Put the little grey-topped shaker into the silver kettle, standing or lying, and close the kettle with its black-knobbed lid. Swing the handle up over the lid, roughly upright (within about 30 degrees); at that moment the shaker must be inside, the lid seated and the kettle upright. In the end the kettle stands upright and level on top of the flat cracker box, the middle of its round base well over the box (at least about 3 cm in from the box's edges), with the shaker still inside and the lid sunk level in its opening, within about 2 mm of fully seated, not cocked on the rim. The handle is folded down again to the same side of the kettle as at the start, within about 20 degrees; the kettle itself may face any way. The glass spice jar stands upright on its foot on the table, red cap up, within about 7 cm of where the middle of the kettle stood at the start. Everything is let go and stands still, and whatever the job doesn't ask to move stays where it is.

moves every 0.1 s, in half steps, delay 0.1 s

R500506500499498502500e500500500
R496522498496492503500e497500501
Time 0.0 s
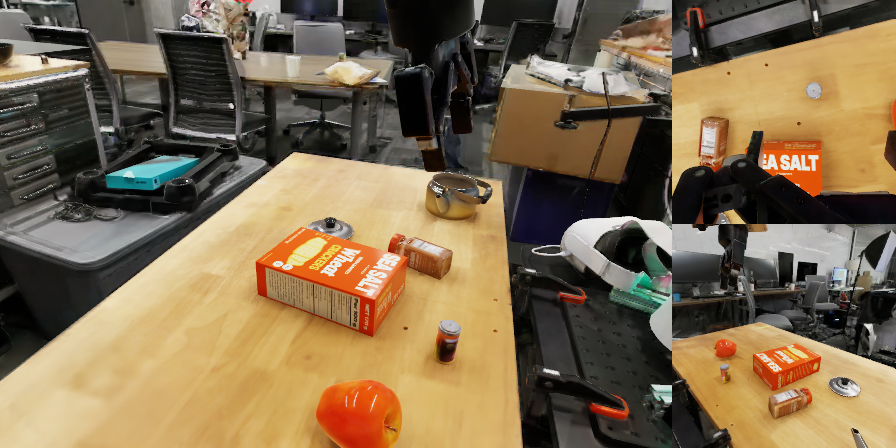C528 R530536357531595503453518414083e623430351

R493546496492482507500e495500502
R492572494487472511500e492500502
R495596488485462515500e489500503
R500612487483454516500e486500504
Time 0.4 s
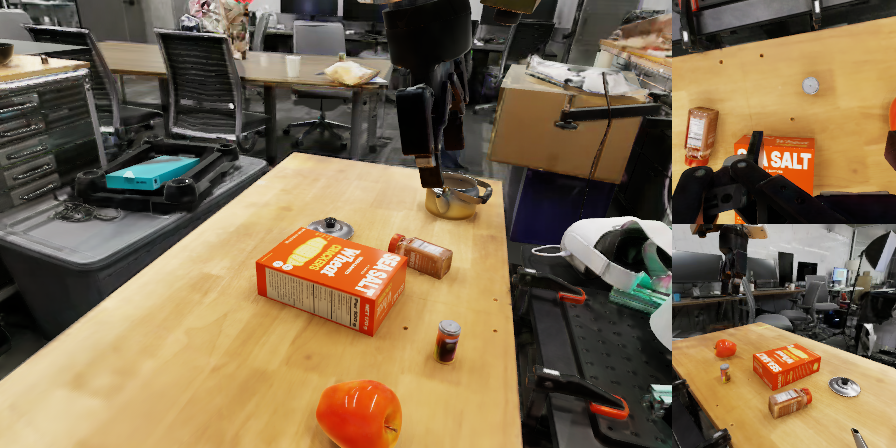C528 R529544357526597502462512408083e622430351

R508618486482450520500e486500506
R516620488484446521500e486500504
R523616492486446522500e488500505
R530606495488446523500e488500505
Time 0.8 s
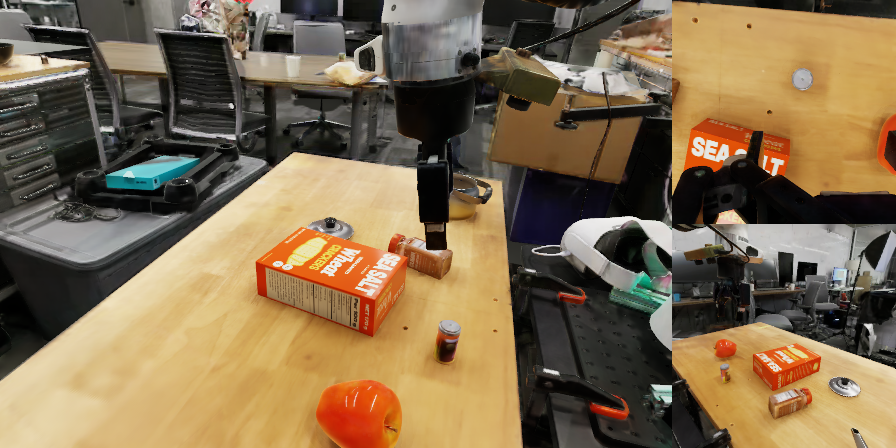C528 R530563355516599501486503401083e619430352

R534594500490448522500e491500504
R535580503493452521500e491500504
R534564504495458518500e494500503
R528546506497466514500e494500503
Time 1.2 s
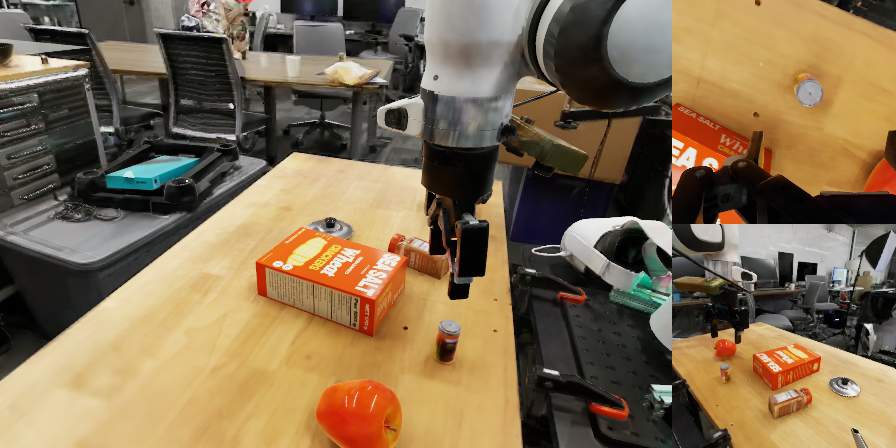C528 R536576355505600500511500401083e617430352

R519530503499476511500e496500503
R508514502498486508500e499500502
R500506500497492505500
R497502501498494504500
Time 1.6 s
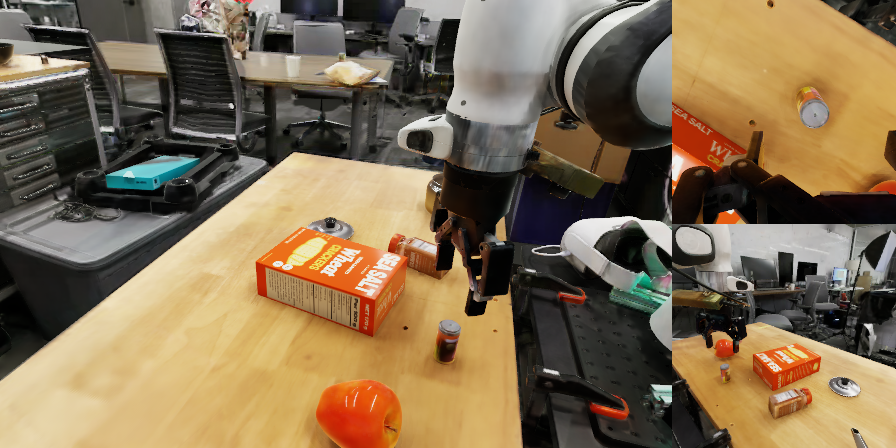C528 R539580356501600501520500402083e617430353

hold
hold
hold
hold
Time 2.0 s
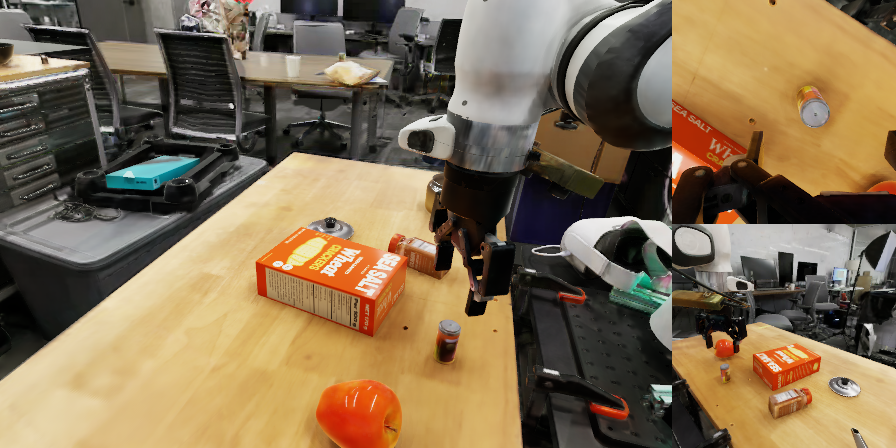C528 R538580356501600501521500402083e617430353

hold
hold
hold
hold
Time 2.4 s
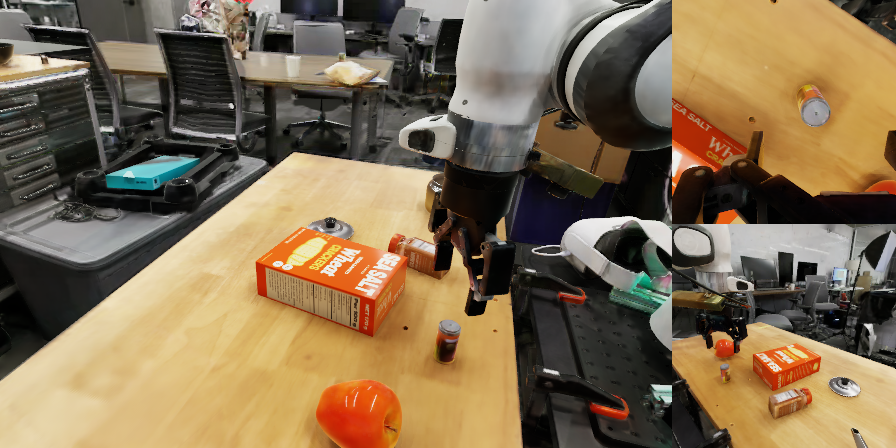C528 R538580356500600500522500402083e616430353

R503528499500502500483
R504556500500502500483
R507576499498502499482
R506584501499500497491
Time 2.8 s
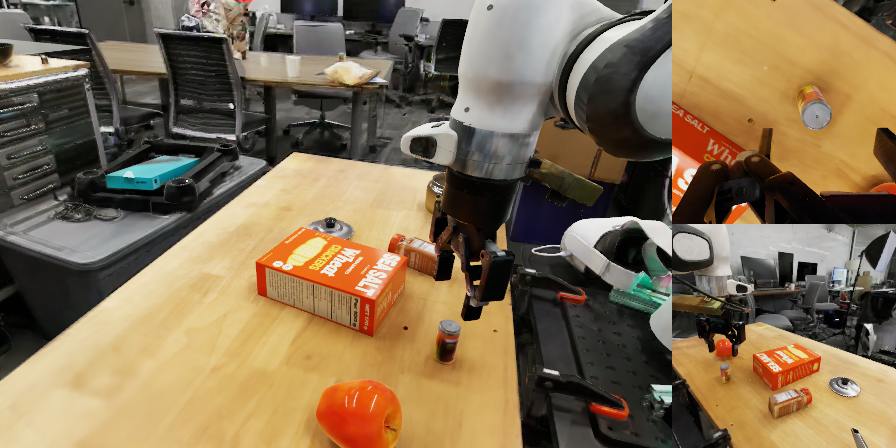C528 R539584356499600500522500402064e612431354

R502570501
R498552504
R493532501
R488518501
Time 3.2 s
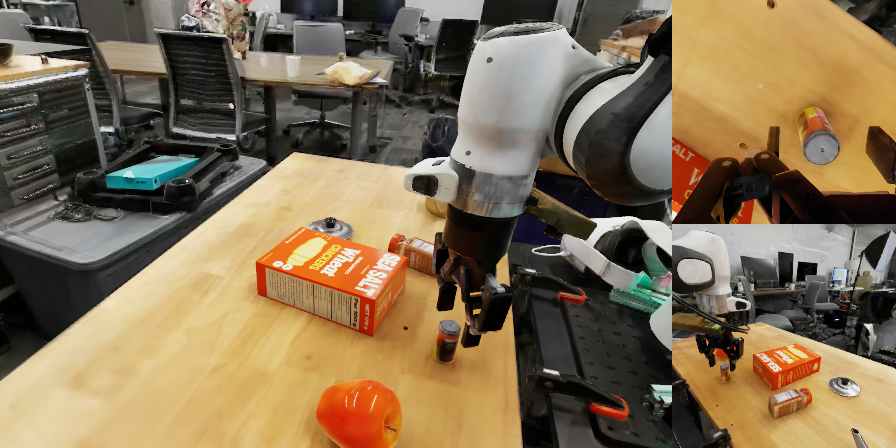C528 R541593356500600499524499403061e602433357

R486508501501506498484
R487504502501506498484
R487502502503506499487
R490502502
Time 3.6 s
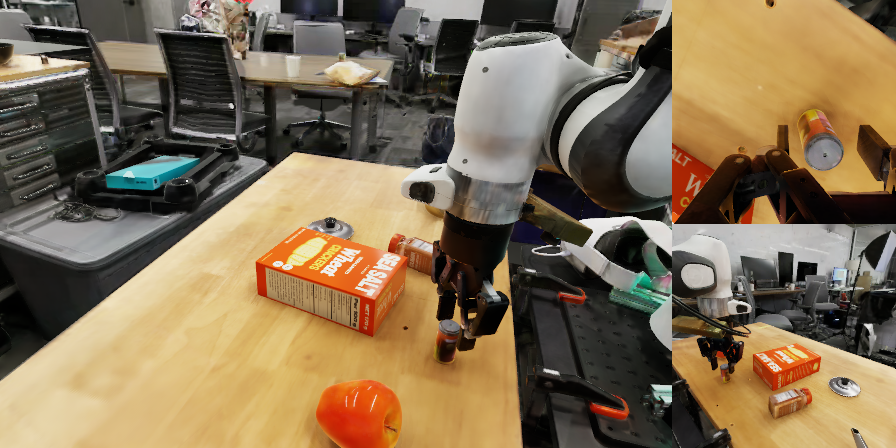C528 R540594356500600499523499403045e599434358

R493502501
R494502499
R496502500
hold
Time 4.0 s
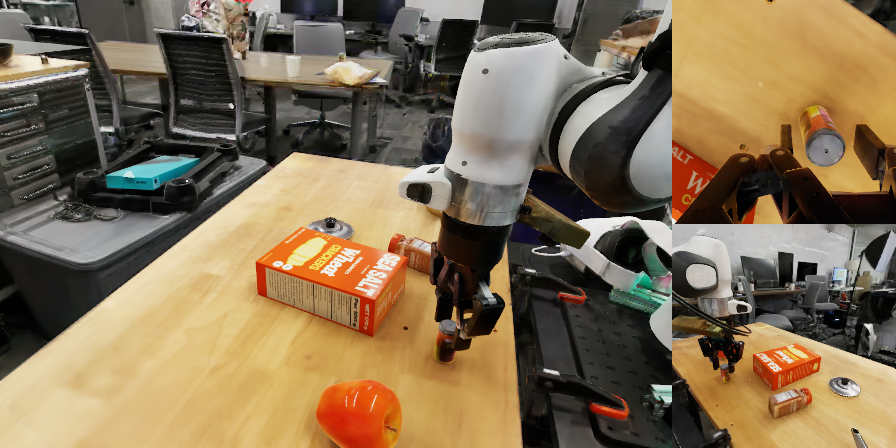C528 R539595356500600500521500402046e598434358

hold
hold
hold
R502498501498498499491
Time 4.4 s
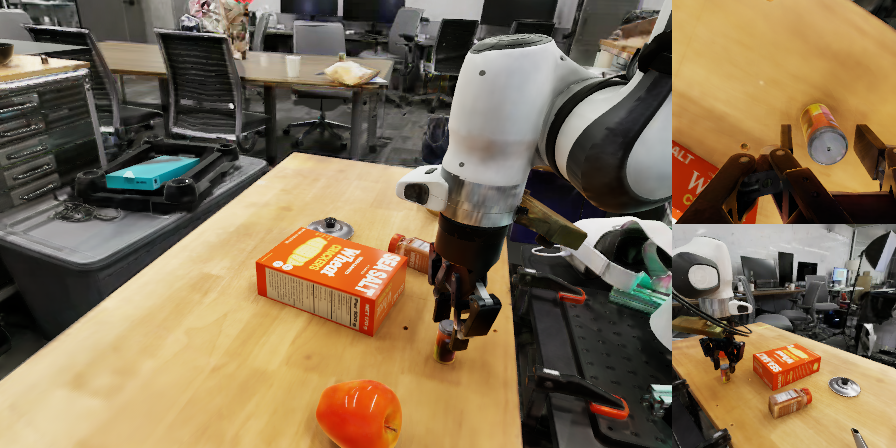C528 R539595356500600500521500402046e598434359

R502498501498498499491
R503498499498498499493
hold
hold
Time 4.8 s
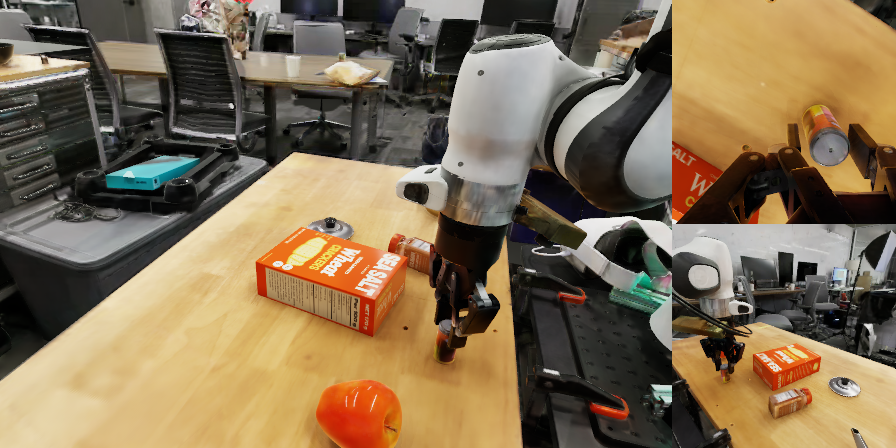C528 R539595356500600500520500402036e598434359

hold
hold
hold
hold
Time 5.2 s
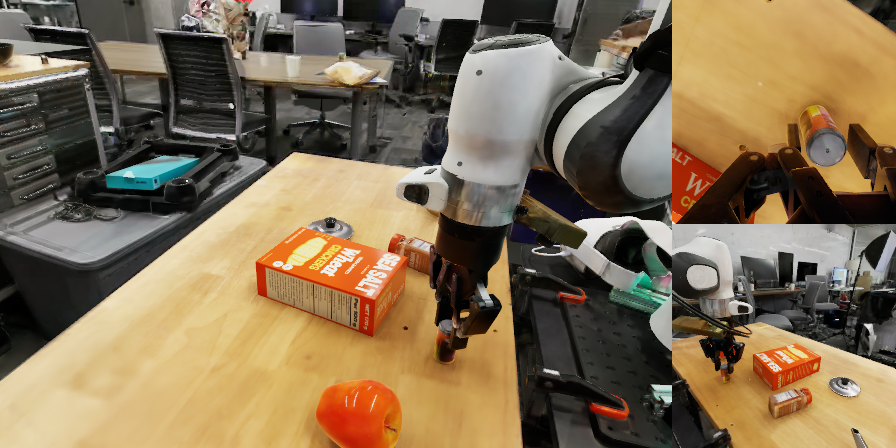C528 R539595356501600499522499402036e598434358

hold
R501498503502500501463
R502498501502500501463
R502498501502500501466
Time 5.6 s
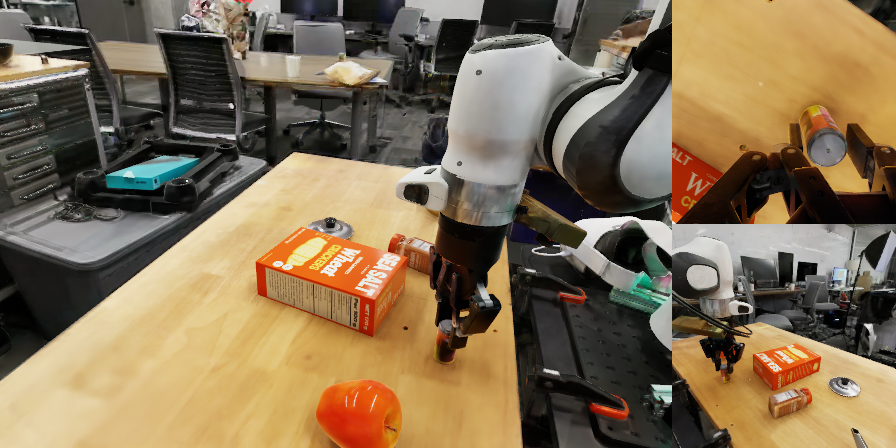C528 R539595356501600499522499402027e598434358

R502498501502500501473
R502498501502500501473
R502498501502502501473
hold
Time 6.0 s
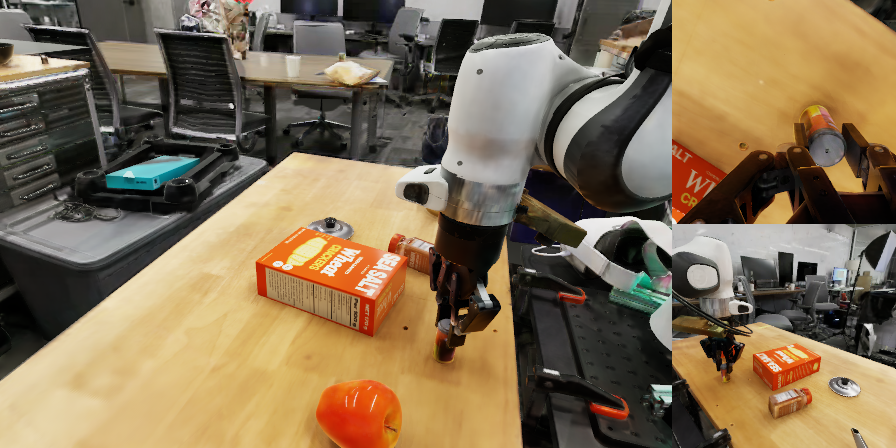C528 R539595356500600500523500403027e598434358

hold
hold
hold
R502480496
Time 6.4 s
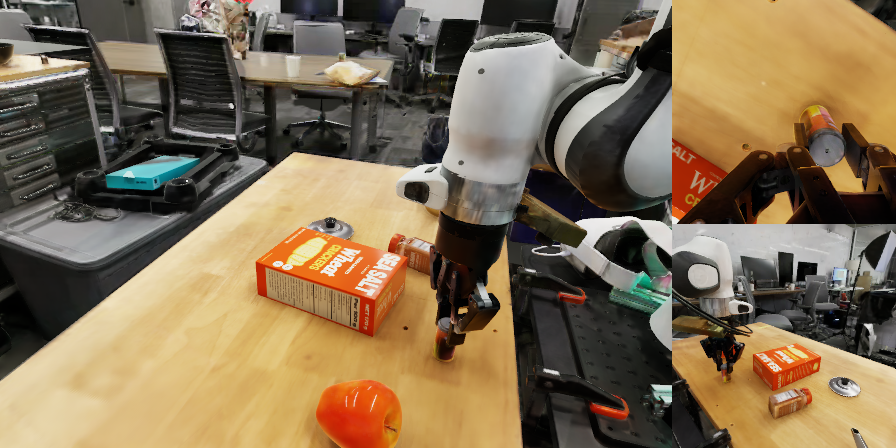C528 R539595356500600500521500402027e599434358

R501460498
R501424503
R502394508500496500490
R512378538499490502490
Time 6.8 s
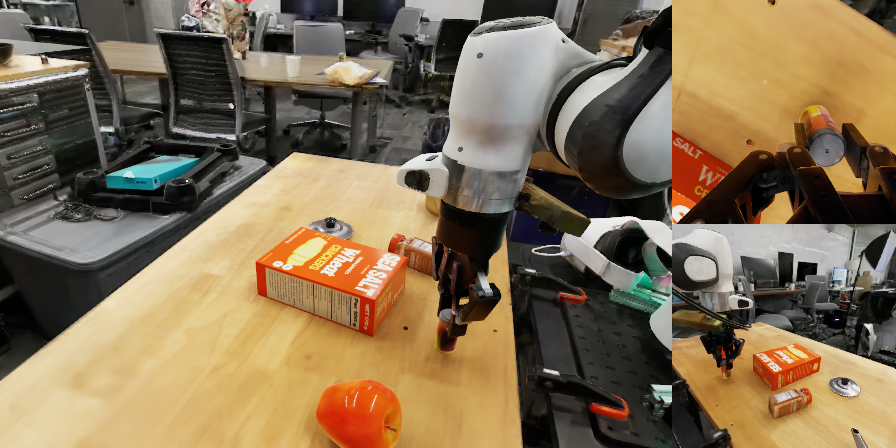C528 R539588357502600500519500402027e608432356

R519374567498484504490
R526408587498484504490
R529442595496484503490
R531474596497484501490
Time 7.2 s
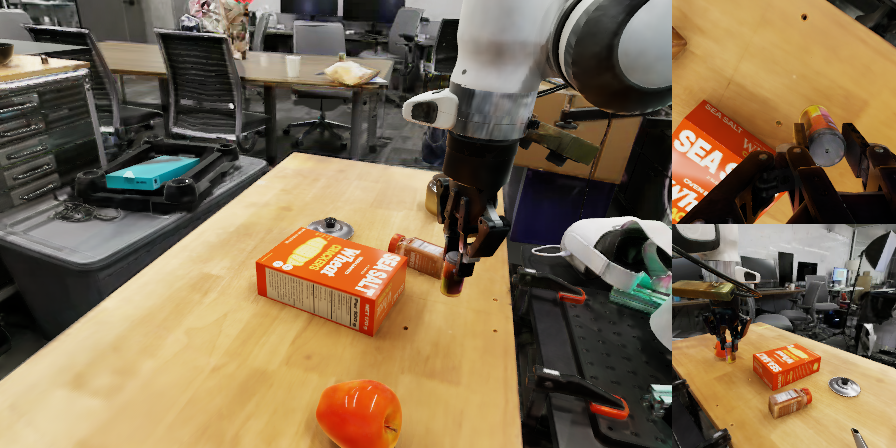C528 R541572368500600501524501403027e626430352

R523492571497486501490
R521500572498484499490
R519502578498482499490
R519502592498482499490
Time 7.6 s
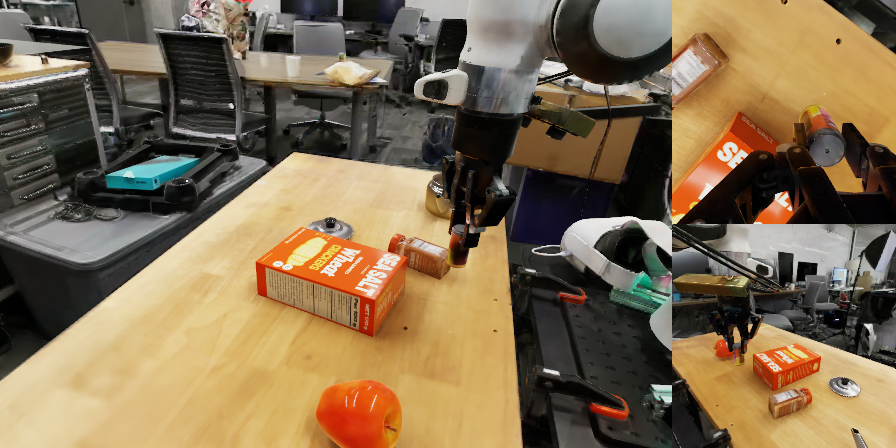C528 R545571379500600500529500404027e631430353

R516502576498484499490
R514502580498484499490
R512504584499484497490
R513504595499482497490
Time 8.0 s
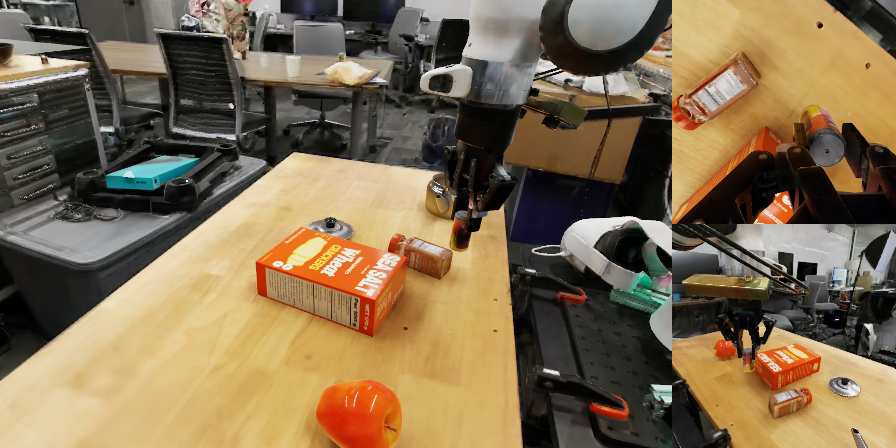C528 R548570390499600500534500406027e631430354

R507504581499486497490
R507506585499484497490
R508508591499484497490
R512508601499482497490
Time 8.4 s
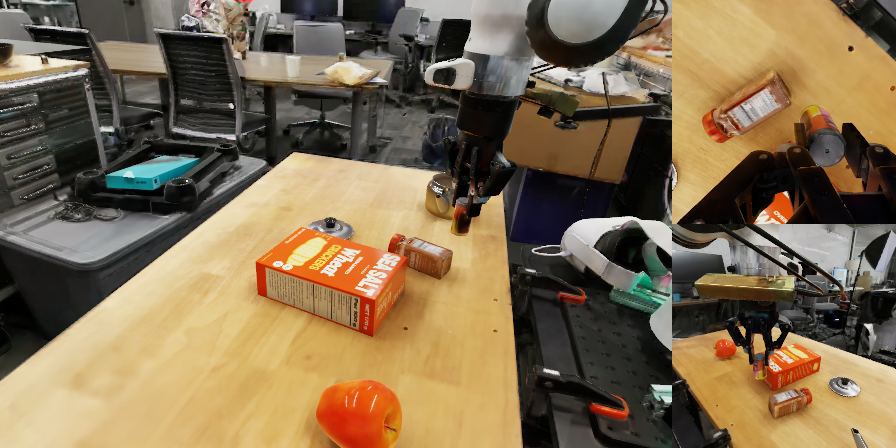C528 R551570401499600500538501408027e630430356

R509508586499484497490
R509508589499484497490
R509510593499484497490
R513508604499482497490
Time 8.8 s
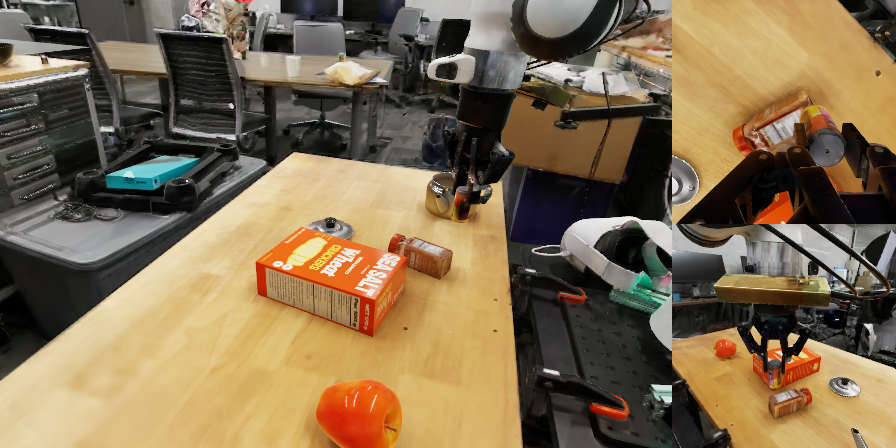C528 R553570412499600500543501410027e628430359

R509510589500484496490
R510510592498484495490
R513510595498484495490
R513510607499482497490
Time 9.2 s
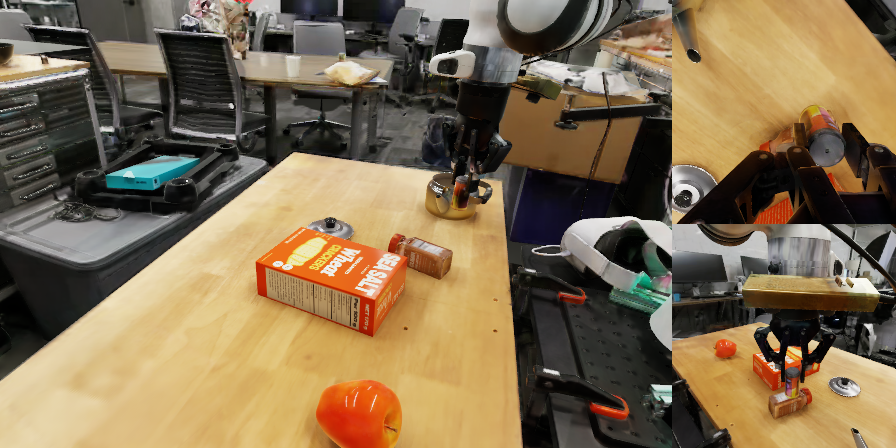C528 R556569423499600500547501412027e624430363

R511512590499486497490
R512512592499486497490
R511512594497484496490
R513512604496482498490
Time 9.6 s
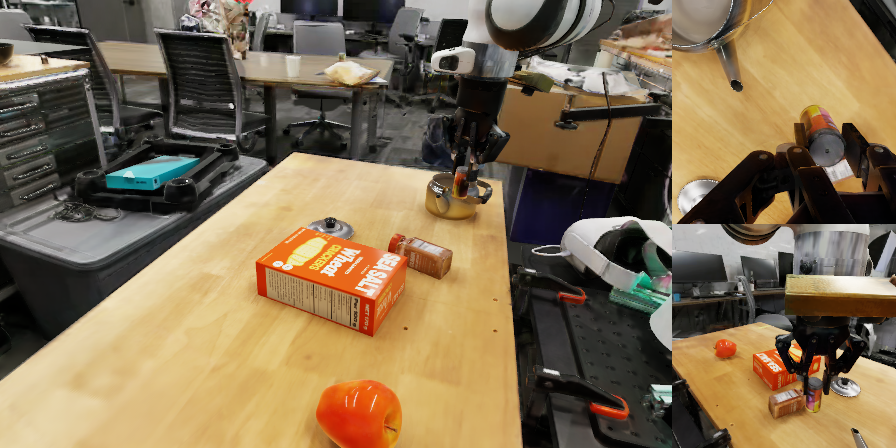C528 R559569435500600501552501415027e620431367

R508512588496486498490
R508514591496486498490
R509514593496484498490
R510514600496484498490
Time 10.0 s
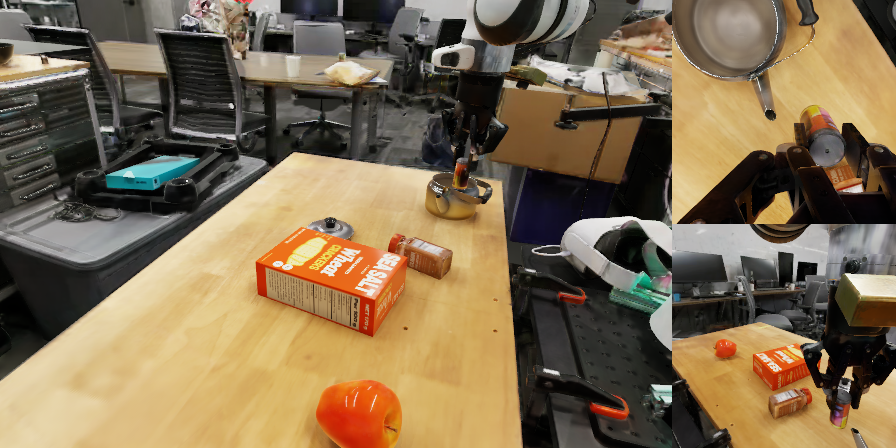C528 R562569446500600501557501418027e616432371

R508514588498486499490
R505514580498488499490
R504514570497488501490
R502514564496488500490
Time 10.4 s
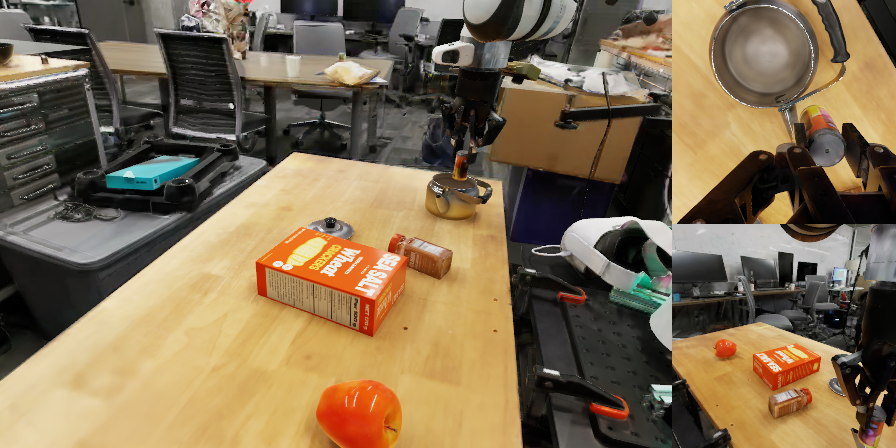C528 R564569457501600501560501420027e612433375

R502514560496490500490
R500514552497490501490
R498514546497492501490
R497514539497492501490
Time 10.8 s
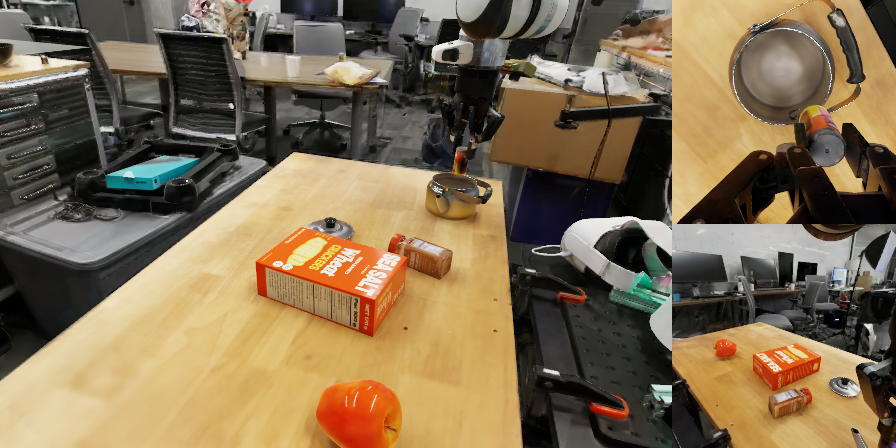C528 R565569463501600501562500422027e609434378

R498514538497492501490
R498512538497492501490
R498512538496492503490
R497512532496494503490
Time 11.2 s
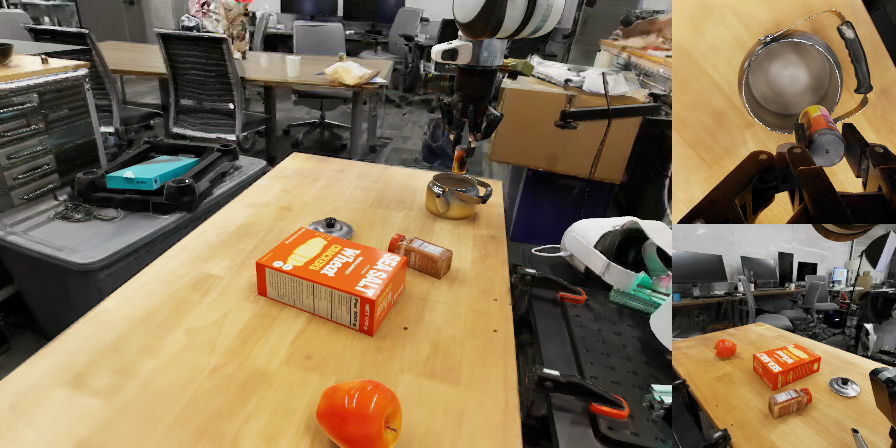C528 R566569466501600501563500423027e608435379

R496514525496494503490
R496514520497494501490
R495514518497494501490
R493512517496496503490
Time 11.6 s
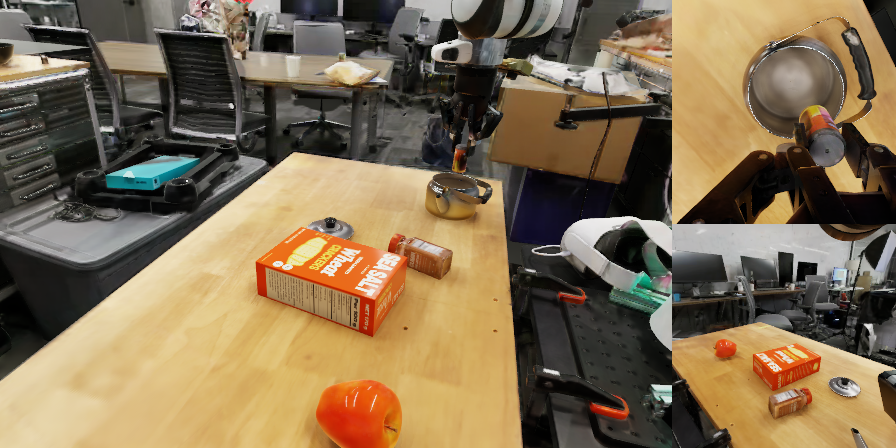C528 R566569467501600501564500423027e607435380

R493512517496496503490
R494512515
R496510512
R497506505
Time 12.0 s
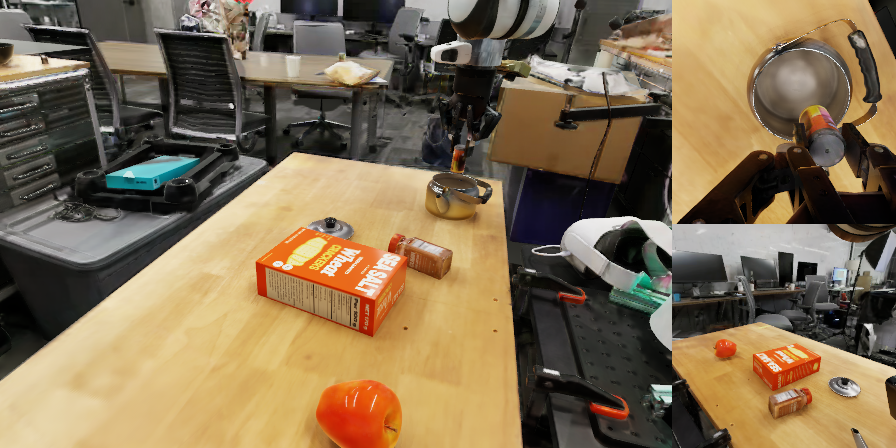C528 R566571469500600500565500424027e606436382

R496502500
R496498498
R497496496
R499496497
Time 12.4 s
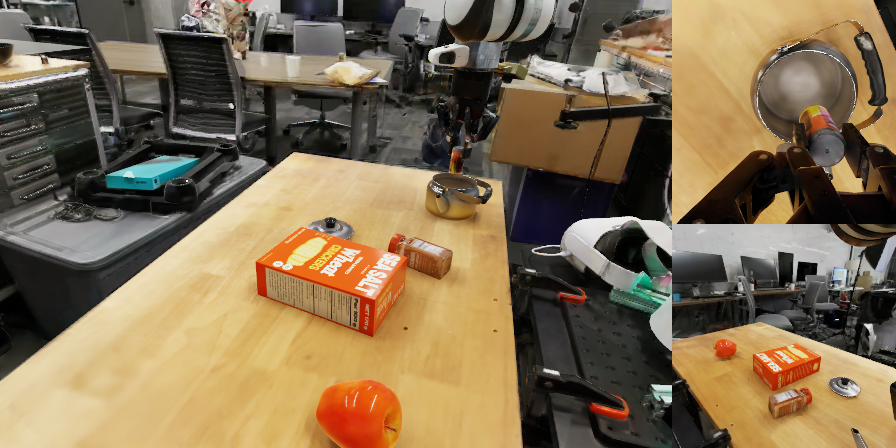C528 R565571469501600499565499424027e605437383

R502496496
R502496496
R502496496
R502496496
R500496496
R500496496
R500496496
R502498496
hold
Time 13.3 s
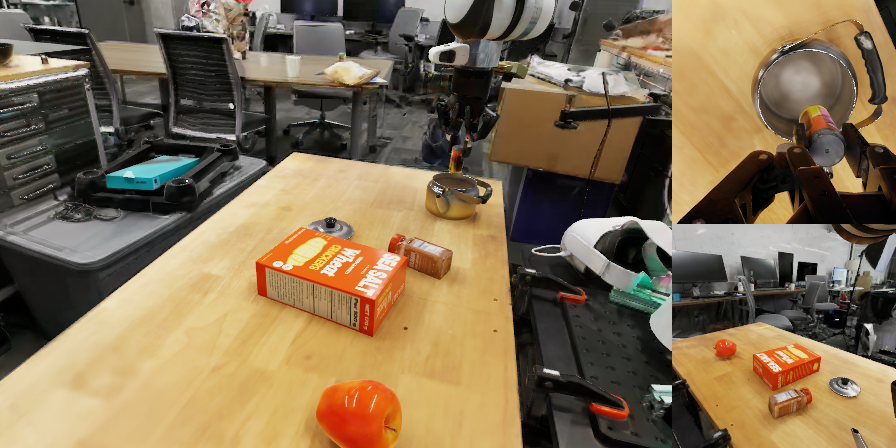C528 R565571469500600499565499424027e605437383

R502502496
R502502496
hold
hold
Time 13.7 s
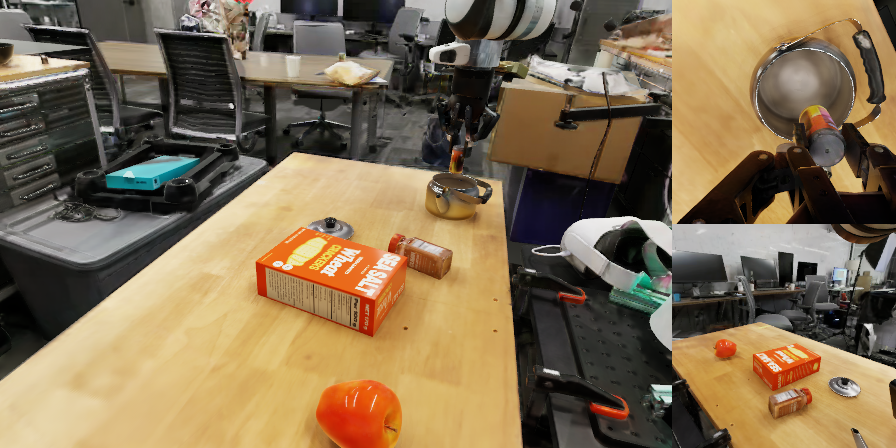C528 R565571469500600499565499424027e605437383

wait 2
R502530510
R502558517
R502572522
R503592524
R501604523
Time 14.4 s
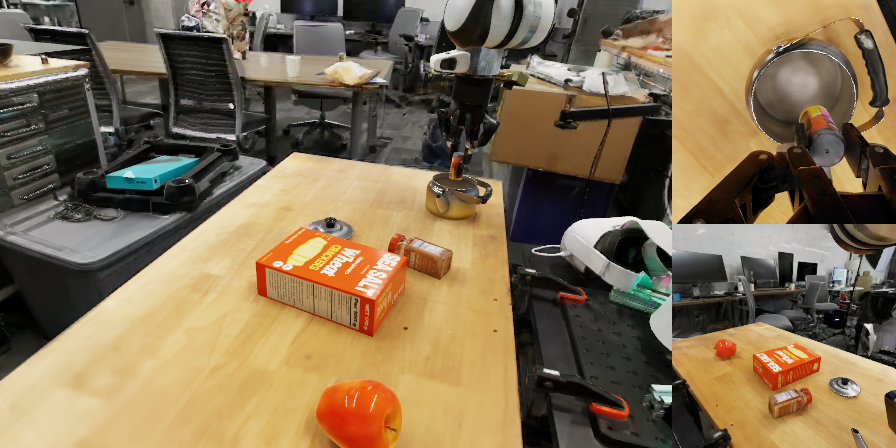C528 R566577469499600498564499423027e602439385

R498590521
R496578520
R495562522
R494546524
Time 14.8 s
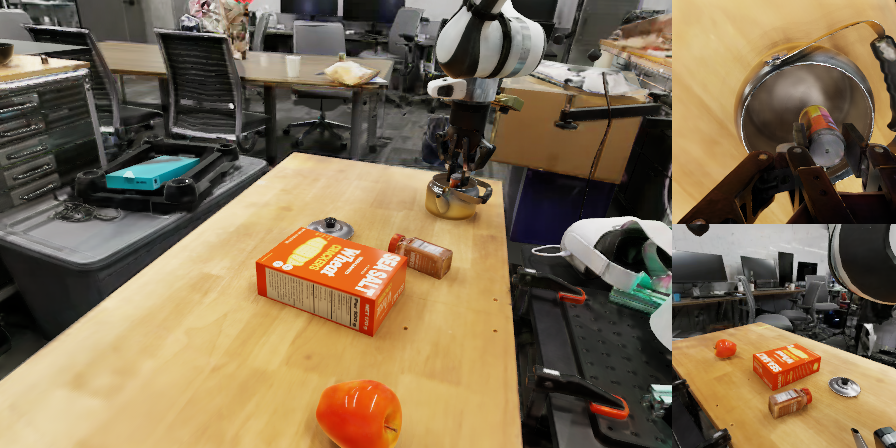C528 R566588468500600498564498423027e597442390

R494536524
R494530524
R494526524
R495520522
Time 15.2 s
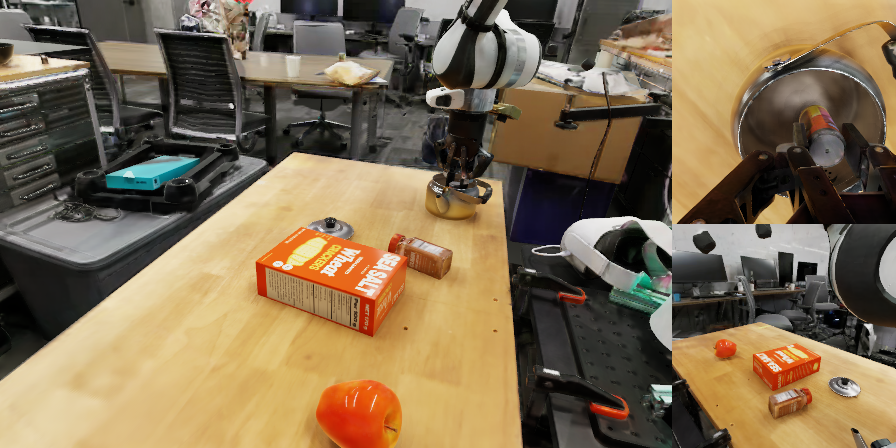C528 R566592468500600498564498424027e595444392

R495518522
R495514522504498500514
R493514521504498500514
R494514520504498500514
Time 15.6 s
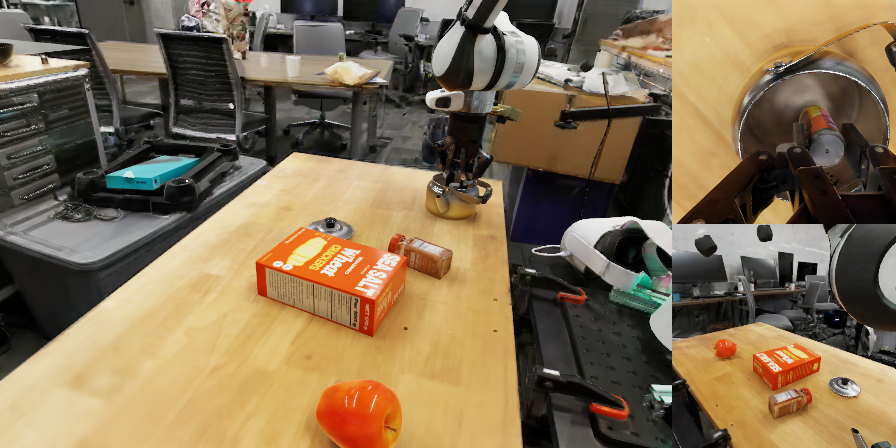C528 R566592469500600499565499424033e595445393

R496514516503498499508
R498512512
R498506508
R498502504
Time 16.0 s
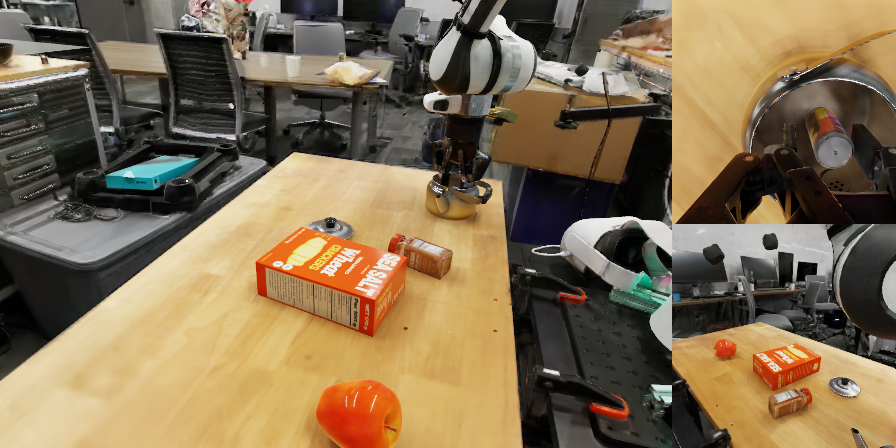C528 R566594471501600500565499424041e593446394

hold
R501496498
R501496498
R501496498
R501470498
R501444498
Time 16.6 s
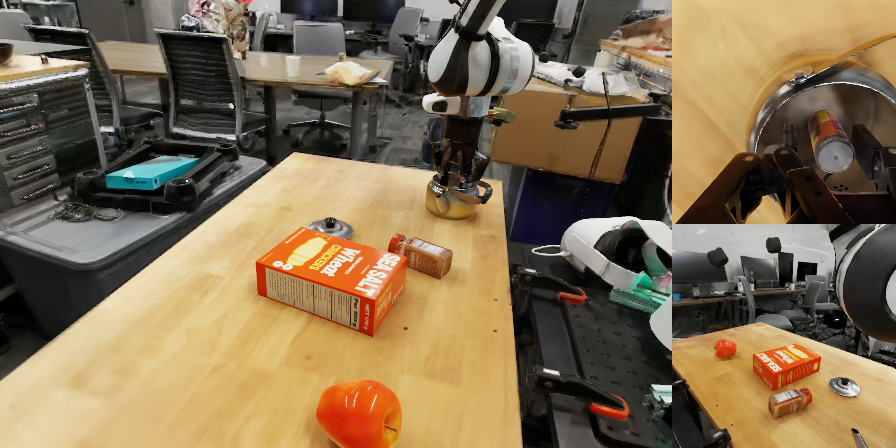C528 R566594472501600500565500424041e594446394

R502410496
R506384492
R481406472496496498500
R454440455497490496500
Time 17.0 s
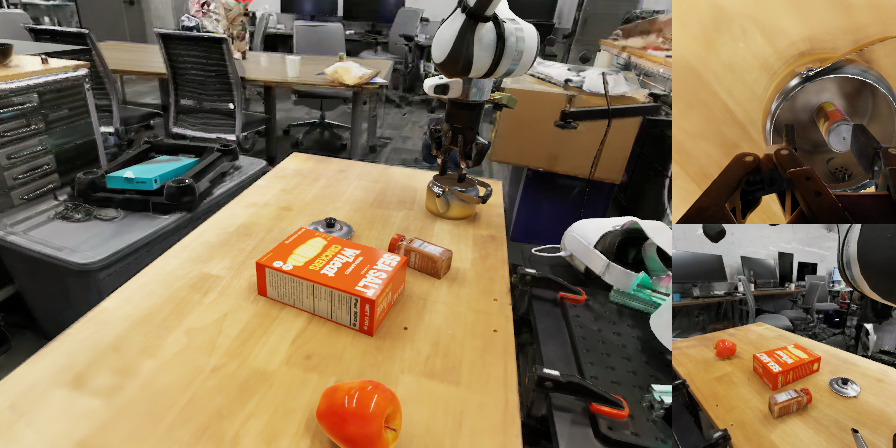C528 R564582474498600501567502426041e597443391

R459474453496492495500
R451500447497490494500
R445510446497488494500
R438510447498486492500
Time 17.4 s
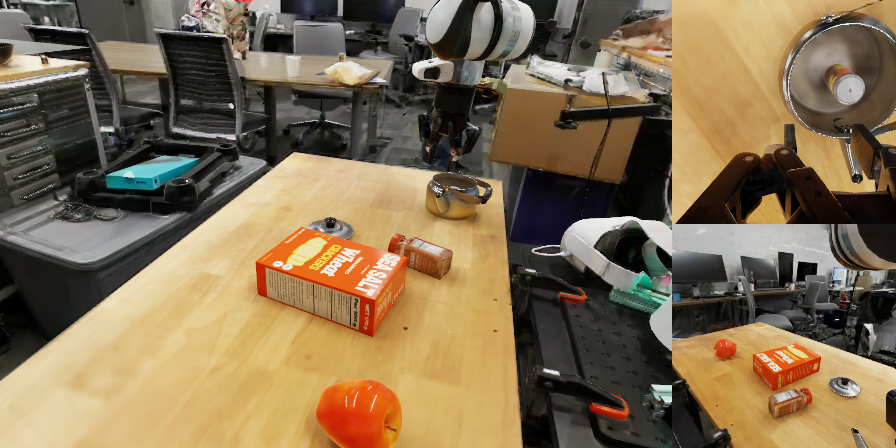C528 R554579468497600501573503431041e598440387

R429512446498484492500
R425512449499484493500
R424514455499484493500
R423514461499484493505
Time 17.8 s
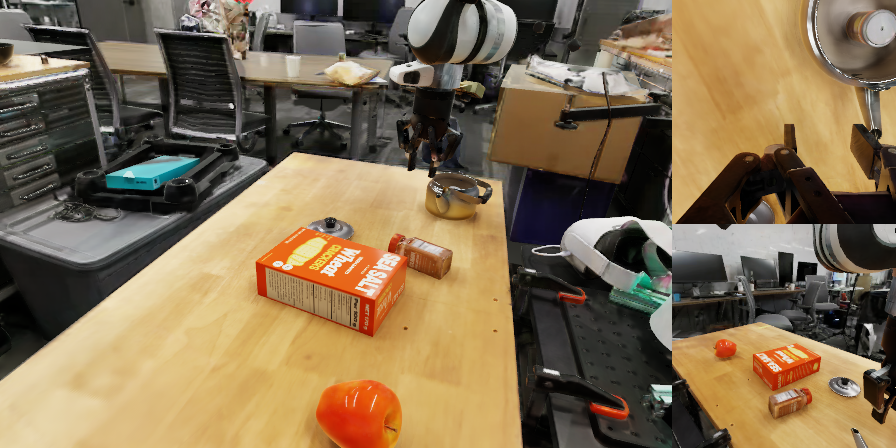C528 R542580460497600500580502440041e594441385

R422514463500484491505
R424514464500484491500
R422514463500484491500
R423516461500484491500
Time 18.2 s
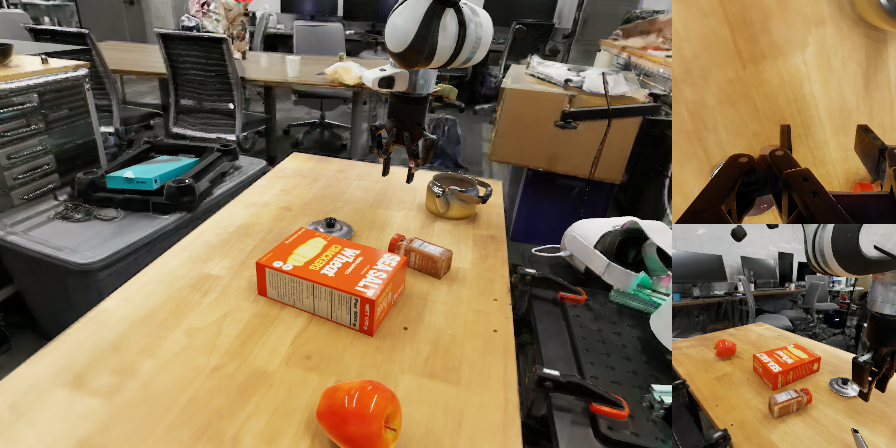C528 R529582454497600500586503449047e590443385

R425514462500484491500
R423514461500484491500
R422514463500484491500
R427514466500486491500
